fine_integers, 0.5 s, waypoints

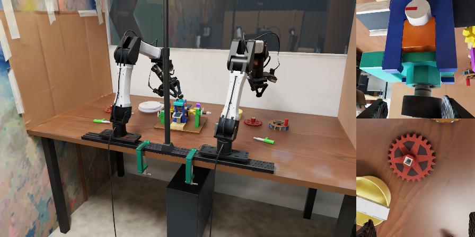R 424 -331 205, 23 -4 -97, -86 -47 -19, 67. L 295 66 184, -14 -67 -73, 98 -17 -3, 45. Camera -982 -405 575, 88 32 -36, 34 -94 0
42414,-33083,20451,-25959,15677,-3335,6654,29543,6589,18429,19522,16600,-8086,4512

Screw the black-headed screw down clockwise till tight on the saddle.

42427,-33082,20454,-25947,15686,-3339,6670,30315,7430,20459,19465,16235,-7843,4540
